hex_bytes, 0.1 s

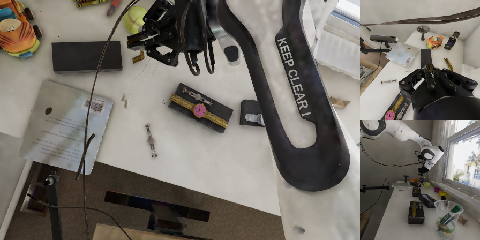R 31 559 194, -73 67 -9, -12 1 99, 13. Camera 709, 21 98 7, 98 -21 0

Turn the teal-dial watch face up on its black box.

866802865800800800FF2
